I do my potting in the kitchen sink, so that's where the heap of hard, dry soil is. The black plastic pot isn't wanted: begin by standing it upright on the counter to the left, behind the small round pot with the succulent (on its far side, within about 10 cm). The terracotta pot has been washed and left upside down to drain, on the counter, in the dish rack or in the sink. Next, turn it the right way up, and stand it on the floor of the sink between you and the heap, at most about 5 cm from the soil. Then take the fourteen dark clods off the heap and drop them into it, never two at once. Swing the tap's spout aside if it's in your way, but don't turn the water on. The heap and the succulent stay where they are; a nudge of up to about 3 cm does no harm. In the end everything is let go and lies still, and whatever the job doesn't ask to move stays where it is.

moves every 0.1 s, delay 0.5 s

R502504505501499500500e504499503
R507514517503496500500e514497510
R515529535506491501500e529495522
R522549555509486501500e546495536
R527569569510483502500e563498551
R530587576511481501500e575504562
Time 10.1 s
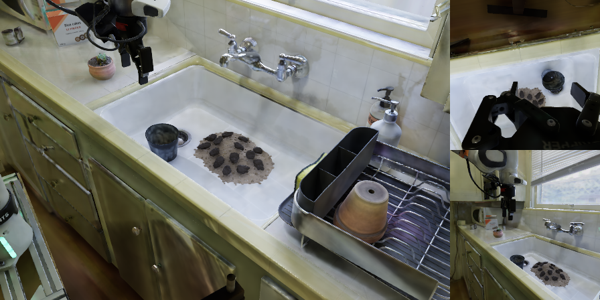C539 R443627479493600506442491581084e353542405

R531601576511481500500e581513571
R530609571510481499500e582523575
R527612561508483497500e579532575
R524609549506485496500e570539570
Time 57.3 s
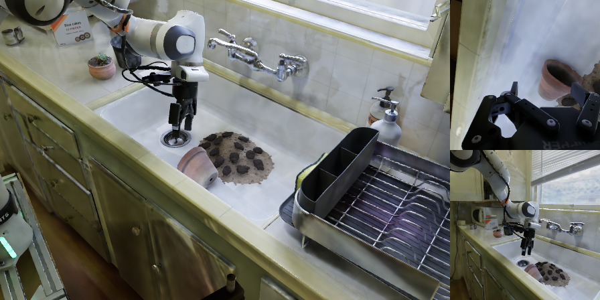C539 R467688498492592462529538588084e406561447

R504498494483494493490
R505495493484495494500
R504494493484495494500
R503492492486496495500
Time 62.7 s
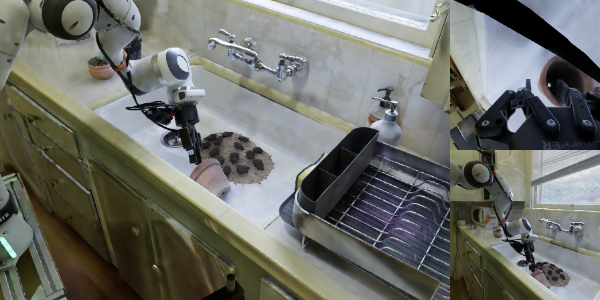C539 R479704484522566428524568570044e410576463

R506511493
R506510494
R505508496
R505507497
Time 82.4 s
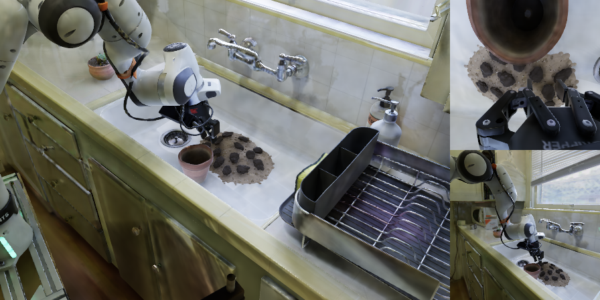C539 R486709523524597508429512570041e417572450

R502502503
R502502503
R502502503
R503504503e502504503
R505506503e503507504
R506507503e504507504
R506506503e503506504
R506504503
R505502502
R505500502
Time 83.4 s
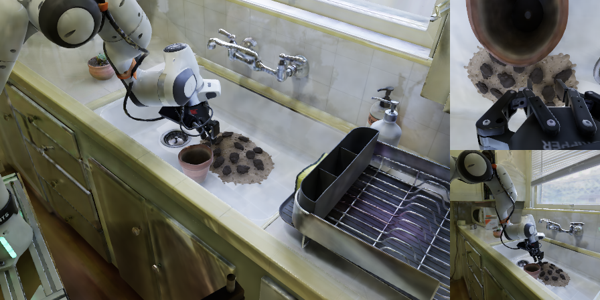C539 R486710523524597508429512570041e417572450

R504500502
R504500501
R503500501
R502501501
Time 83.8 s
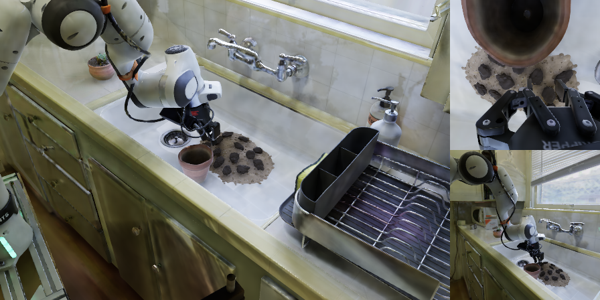C539 R486712523523597508429511570041e418573451

R501501502
R500501502
hold
hold
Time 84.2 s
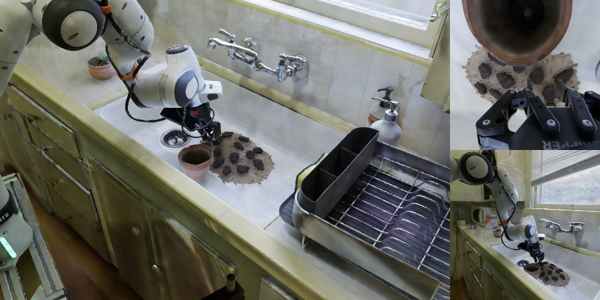C539 R487711523524597508430512570041e418574451

hold
hold
hold
hold
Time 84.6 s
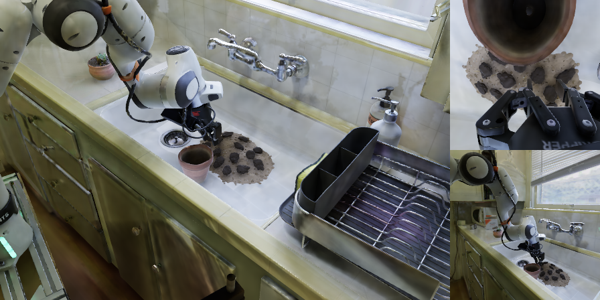C539 R488712523524597508429512570041e418574451

R502510501
R504519502
R505524504
R506525504
R506523504
R507518504
R506514504
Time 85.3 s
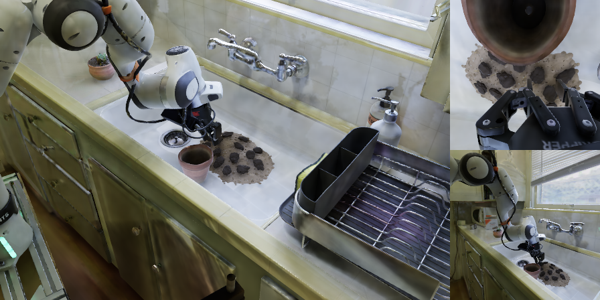C539 R488712523524597508429512570041e418575452

R506512503
R505510503
R504510502
R503508502
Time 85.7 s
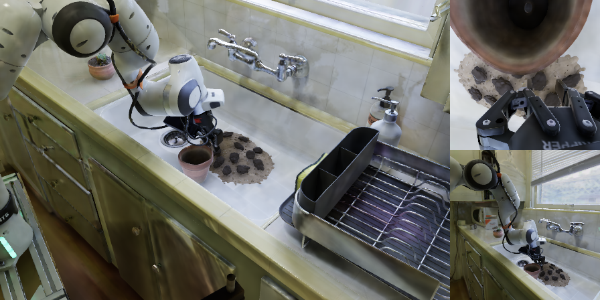C539 R489719524524597508429511570041e421579454

R503506502
R502504501
R502503501
R502501501
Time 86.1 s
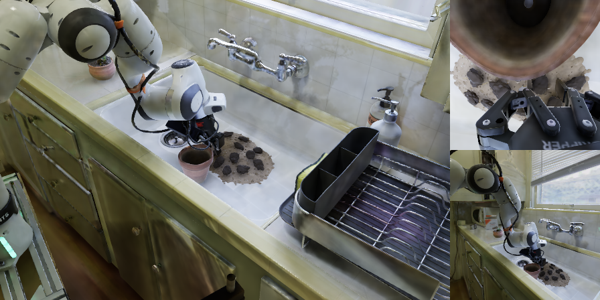C539 R490723524524597508429511570041e422582455

hold
R501500500499500499460
R501500500499500499460
R500500500499500499462
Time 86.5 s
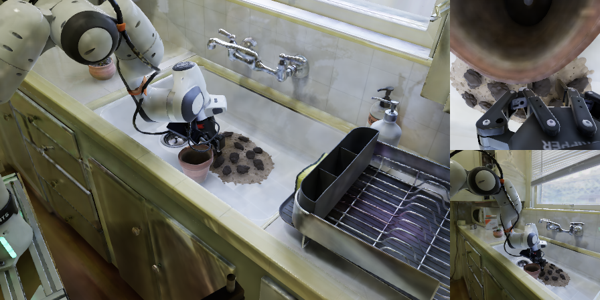C539 R490725525524597508429511570041e423584456

R500500499499501499469
R500500499500501499469
R500500499500501500469
hold
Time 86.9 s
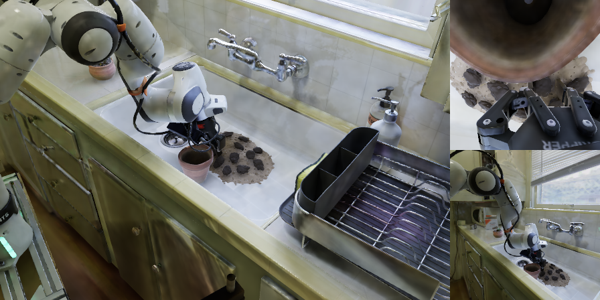C539 R491725525524597508429511570035e423584456

hold
hold
R496484498
R492469497
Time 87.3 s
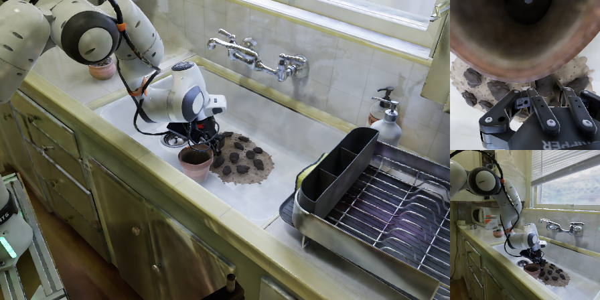C539 R491725525525597508429512570031e422584456

R490454492
R486443486
R481438478
R479437473498500502490
R477438471498499503490
R475439471498498503490
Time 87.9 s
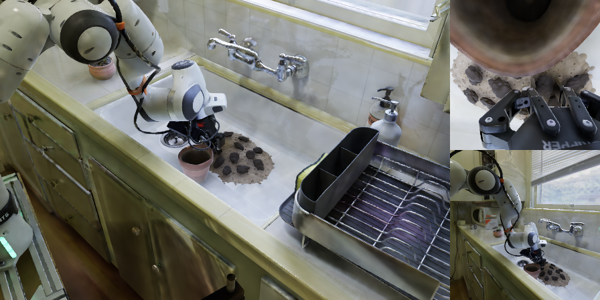C539 R491722526526596509430512570031e422582456

R470459462498498504490
R466478454498498503490
R464495450498498504490
R469500460499498503490
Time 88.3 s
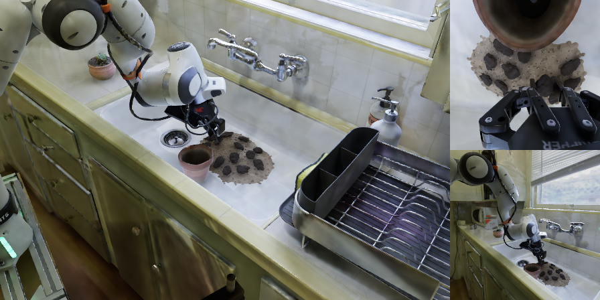C539 R491704524528596509431514571031e416571450

R474500466500498502490
R478498471
R481497473
R483496475500497500490
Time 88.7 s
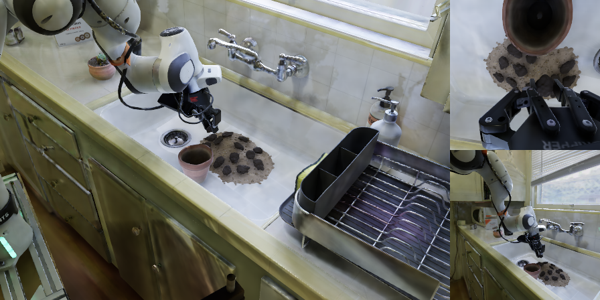C539 R487696516527596508431514571031e411563444

R485495477
R486494480
R487494482
R488494483
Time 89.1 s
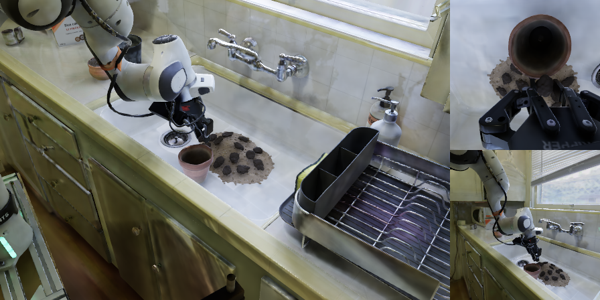C539 R482698508525597507431513572031e409559441

R488494484
R489494485
R490494487501498500515
R491493489501498500515
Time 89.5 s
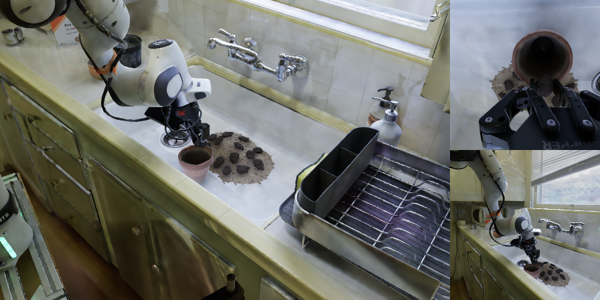C539 R480699503525597506431513571031e408558439

R492493491501498500515
R493493492501498499509
R493493493
R493493493
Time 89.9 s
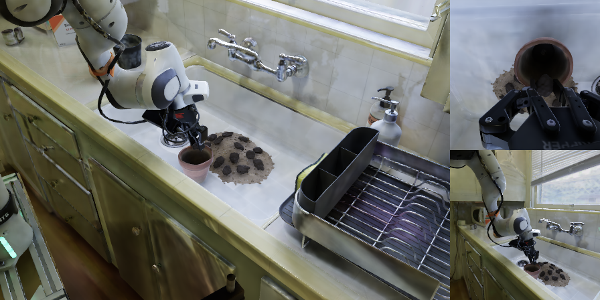C539 R478699501524597507431513571031e407557439

R494494493
R496495495
R497497497
hold
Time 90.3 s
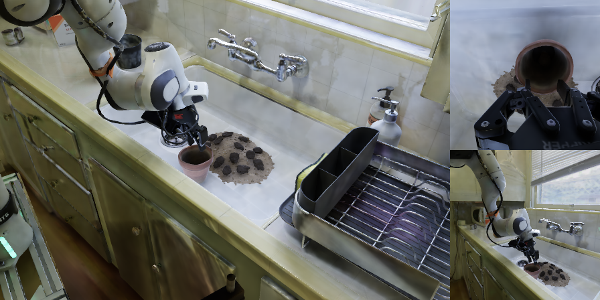C539 R478699500525597507431512571046e406557438

hold
R501502502
R501502502
R501502502
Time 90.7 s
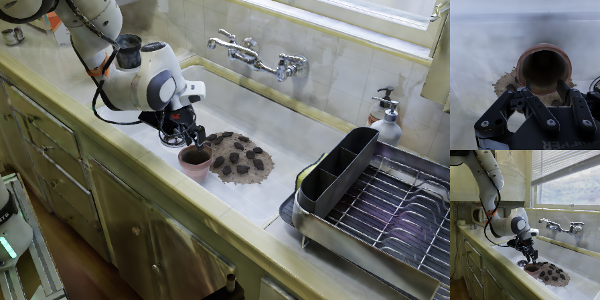C539 R476697498525596508430513571046e405555437

R501502502
R501502502
R501502502
R502502502
R502502502
R503502504500501501500e504503502
R505504510501506501500e506505506
R508506520502513502500e508509512
R510509531503522503500e511514520
R510512542504529504500e512519528
R508515550504534505500e512524535
R507518555504537505500e510527540
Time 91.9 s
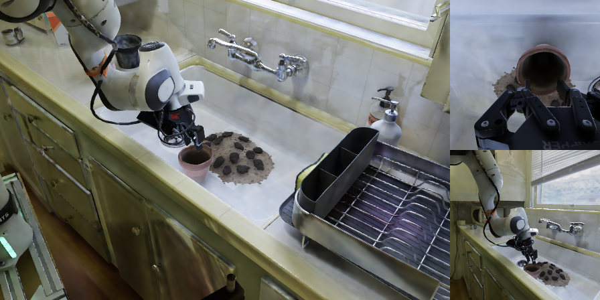C539 R476697498525596508430512570046e405555437

R505520556503539505500e508530544
R503521555503539504500e506531544
R501520552502537504500e503530543
R499518546502533503500e500528539
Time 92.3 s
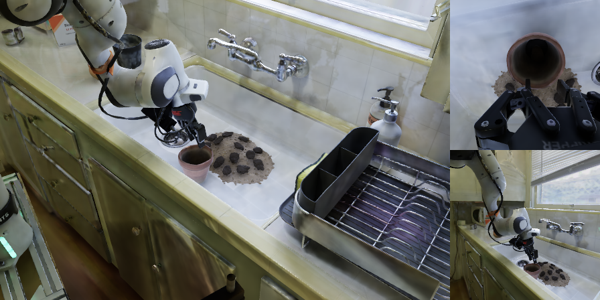C539 R478698506525597508444507583046e407558440

R499515537501528502500e498524533
R500511526500520501500e497518525
R501507514498513501500e497512517
R502503506498509501500
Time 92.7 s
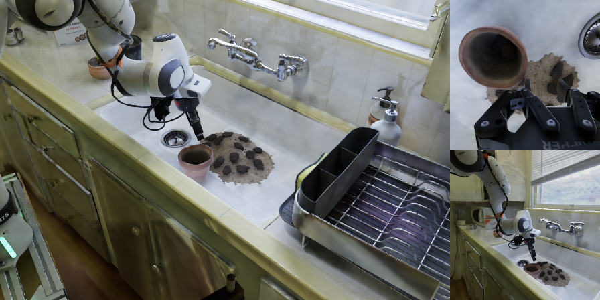C539 R478703522522597506477500597046e409565450

R502501502498506501500
R501500500497505501500
R500500500497504501500
R499501500497504501500
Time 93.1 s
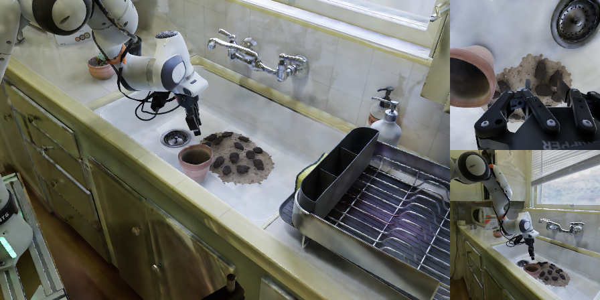C539 R477707533522598504500496600046e410571458

R499501501498503500500
R498501502
hold
hold
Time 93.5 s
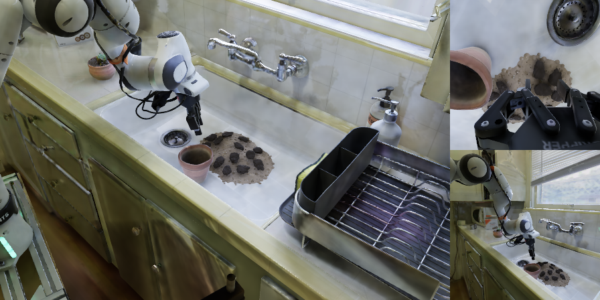C539 R478707534521598503504496600046e410572459

hold
R501500498
hold
hold
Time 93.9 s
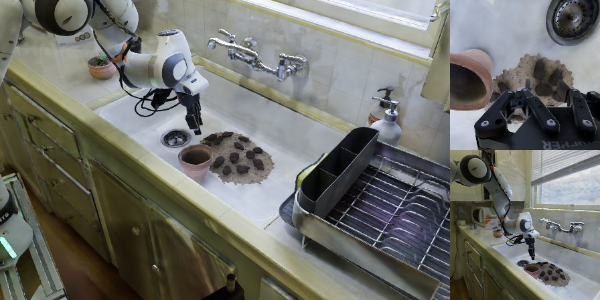C539 R478707534521598501506498600046e409572460

hold
hold
R502512501
R505524501
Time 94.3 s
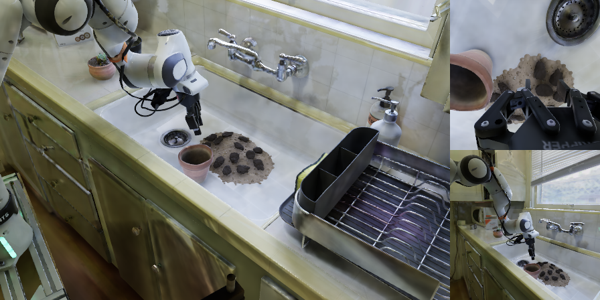C539 R478708534521598500507498600046e409573461

R508534502
R510537504
R511533507
R511527508
R510521508
R509516507502499498500
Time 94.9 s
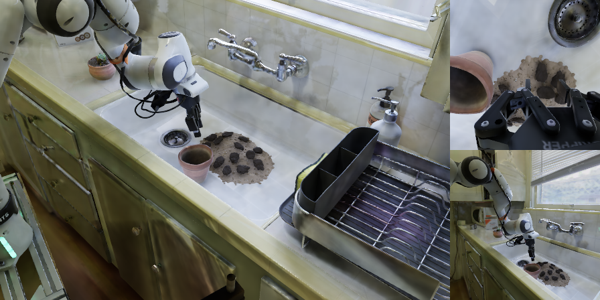C539 R478711533520598499507499600046e410574461

R508513506502499498500
R508511506502499498500
R507510505502499498500
R507510505502499498500
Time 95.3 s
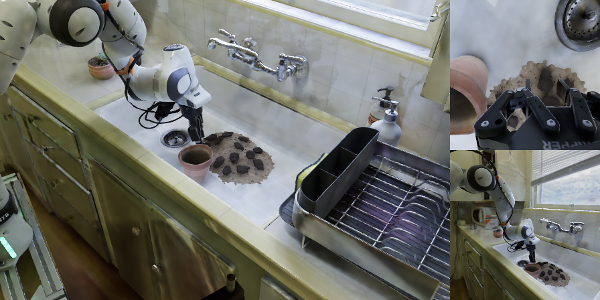C539 R479720533519598499508500600046e413581464

R506508505502499498500
R506507504502499498500
R505504504502499498500
R505503504502499498500
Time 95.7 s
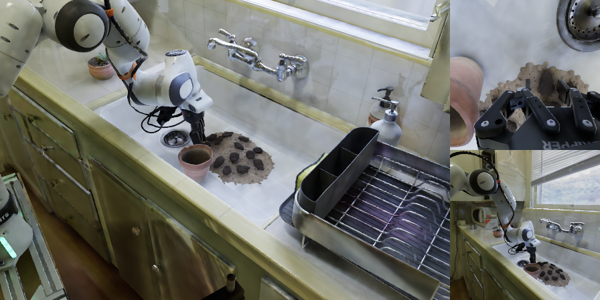C539 R480725534519598499508500600046e414584466

R505501504502499498500
R504500504502499498500
R504500504502499498460
R504500504502499498460
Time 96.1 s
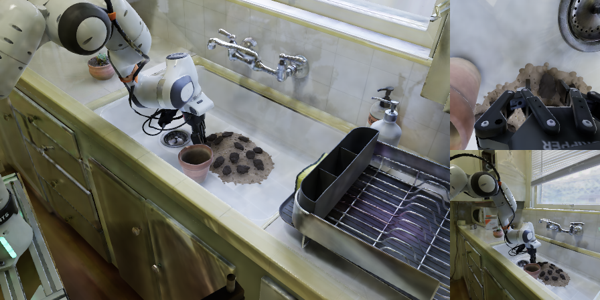C539 R481727534519598499508500600046e415586466

R503500502501499498460
R502500501500499499466
R501501501500499499471
R501501501500499499472
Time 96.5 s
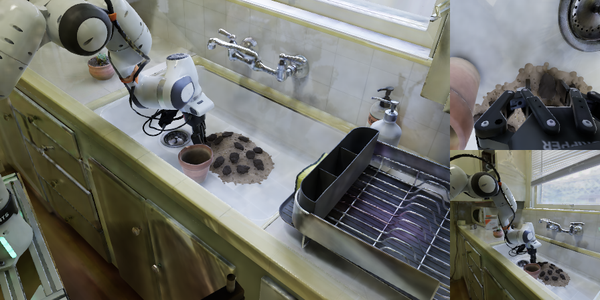C539 R481727534520598499508499600044e415586466

R501501501501499499472
hold
hold
hold
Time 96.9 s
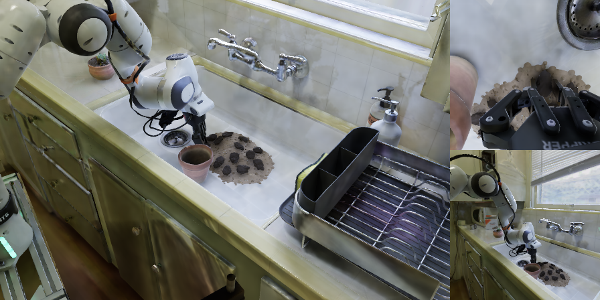C539 R481727535520598500507498600029e415586466

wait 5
R498485501
R495469501
R494453490
R491441477
R487434464
R484432454498499502490
R482432449497499503490
R479434448497499503490
R477455445498498504490
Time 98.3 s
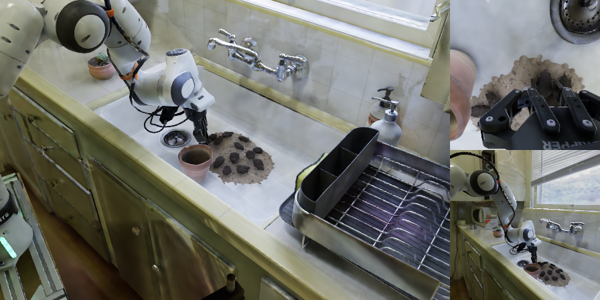C539 R483719536523597502507496600029e413581464

R475476442498498504490
R474493442498498504490
R477500456499498504490
R481500464500498503490
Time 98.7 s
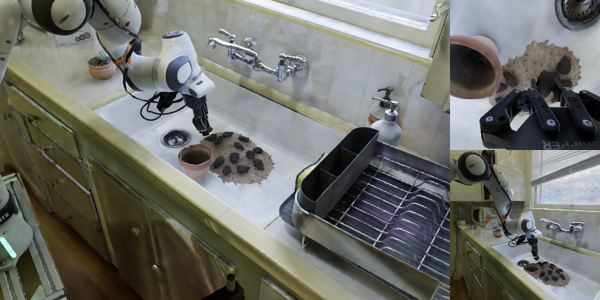C539 R484701527524597502508496600029e409568456

R484499469
R486497472
R487496474
R489495476
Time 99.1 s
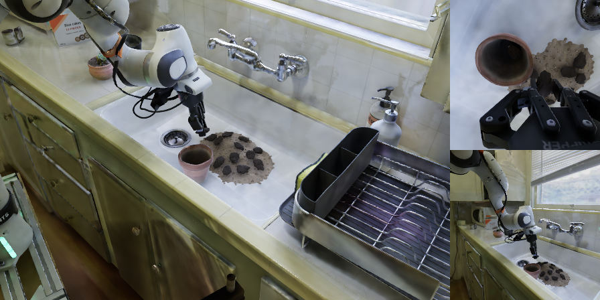C539 R482696514523597500508498600029e405561448

R490494479
R490494481
R490494482
R490495482
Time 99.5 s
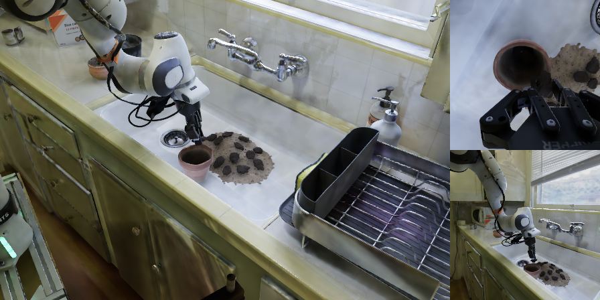C539 R480698507521598500509498600029e404559445

R491495483
R492494486500497500524
R492493488500497500524
R493493490500497500524
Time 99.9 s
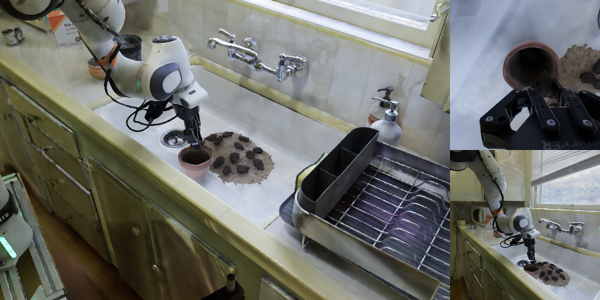C539 R479699502521598500509498600029e404558444

R493493491500498500517
R493493491500498500509
R493493492
R494494493
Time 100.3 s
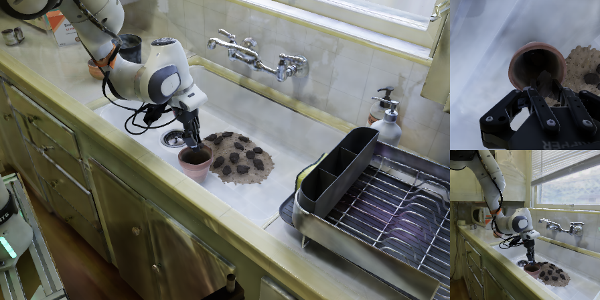C539 R478699500521598500509498600032e404557443

R495495495
R497497498
R498499500
R499501502
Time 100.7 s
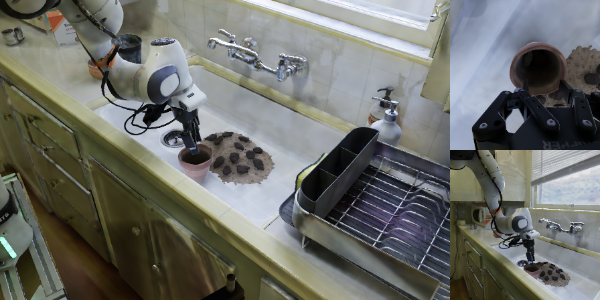C539 R478699499521598500508498600053e403557443

R500502502
R501502502
R501502501
R502502501
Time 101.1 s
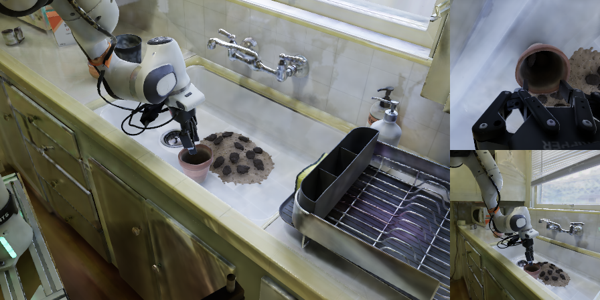C539 R477697497521598500507498600053e402555441

R502502501
R501502501
R501502502
R501502502
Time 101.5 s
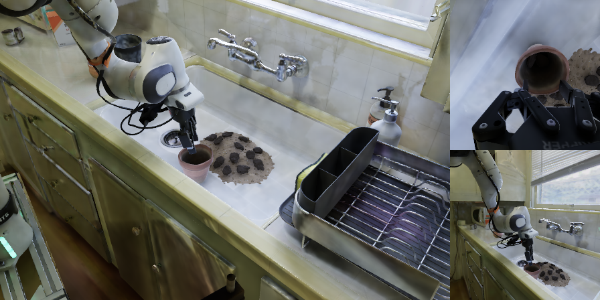C539 R476697497521598500507498600053e402555441

R504503502e504503502
R511505502501500501500e509506502
R521509503503499503500e517511502
R532513504505498505500e526517501
R542517505507498506500e535524499
R550521507509498507500e542530497
R554523508512499508500e546534493
R556524508514499508500e548538490
R555523507515499507500e546539486
R552521506516499506500e542538484
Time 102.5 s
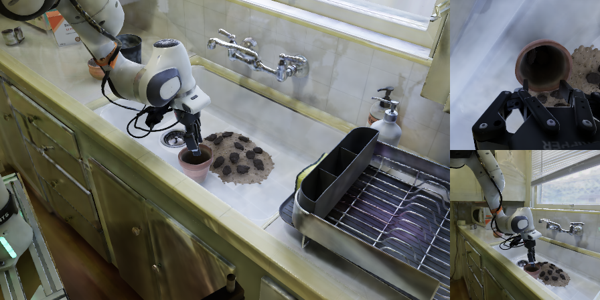C539 R481698497518598503505496600053e405557440

R546517506515500505500e536535484
R538513506513500504500e529530486
R526508508510500503500e520522491
R514505510506499503500e512514496
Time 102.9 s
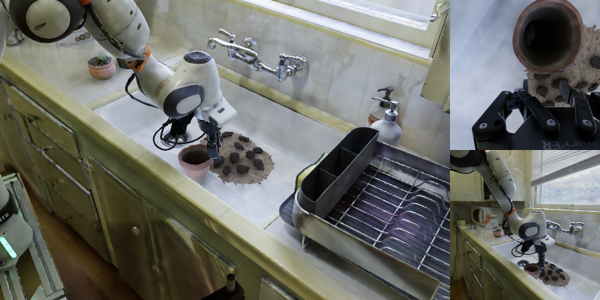C539 R496703496512598514505485599053e417565437

R505502511504499503500
R499501511502499503500
R497500509502499503500
R497500506501500503500
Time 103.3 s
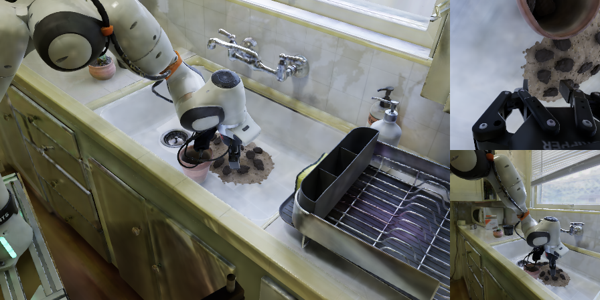C539 R510708494510596527506472596053e426573432

R498501505501500503500
R499501504
R499501503
R499501503
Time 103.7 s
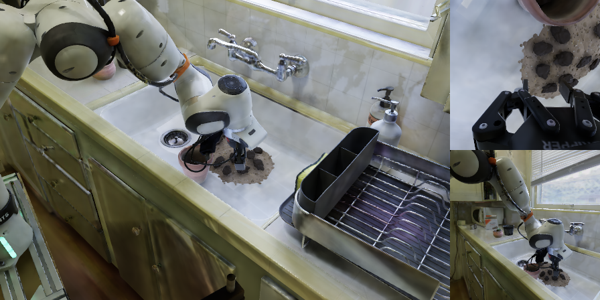C539 R513709496510595531505469595053e429576430

R499501502
hold
hold
hold
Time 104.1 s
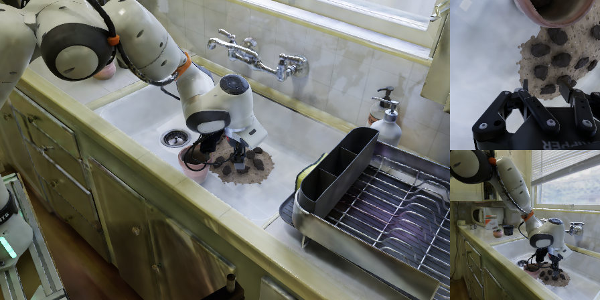C539 R512709496508594532506468595053e429576430

R501500498
R501500498
R501500498
hold
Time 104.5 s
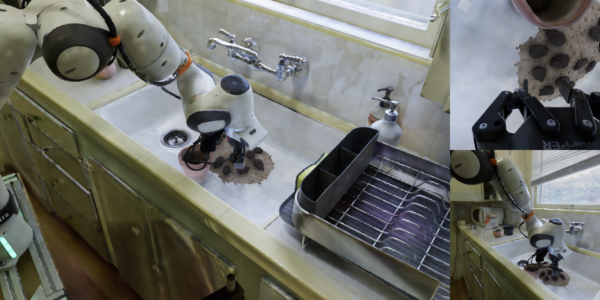C539 R512709497508594532506467594053e429576431

hold
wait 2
R501513505500500500495
R502524508500500500495
R504531512
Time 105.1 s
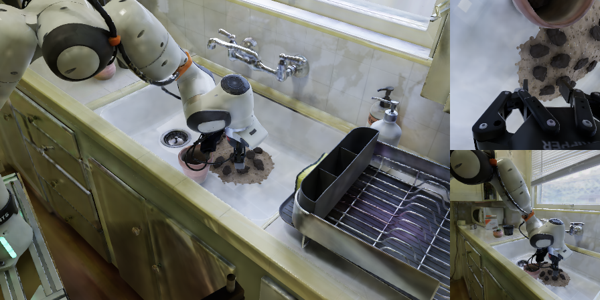C539 R512709497508595532506468594053e429576431

R506532512
R508529511
R509524509
R509519508
R508515506
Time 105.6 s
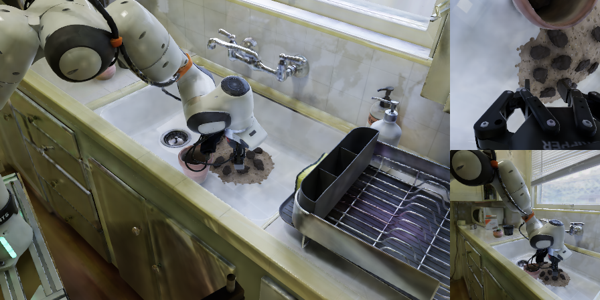C539 R511712498507595531506468595048e430578432

R508513505
R507512505
R507511504
R506509504
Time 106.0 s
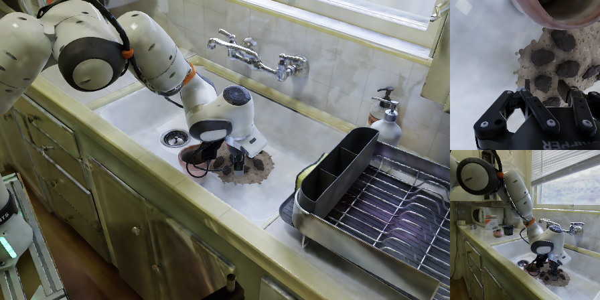C539 R511720500506595531506468595048e433584434

R506508503
R505506502
R505504501
R505503501
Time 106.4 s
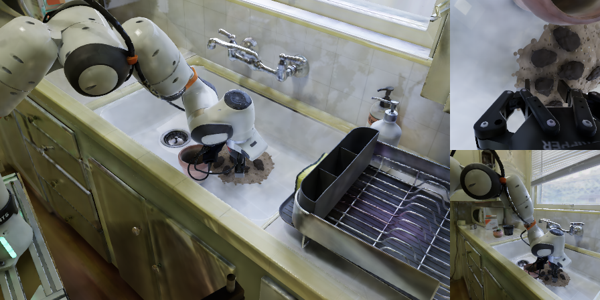C539 R512723502506595532506468595048e434587436

R505502501
R505502500500501498460
R503501500500500498460
R502501500500500499460
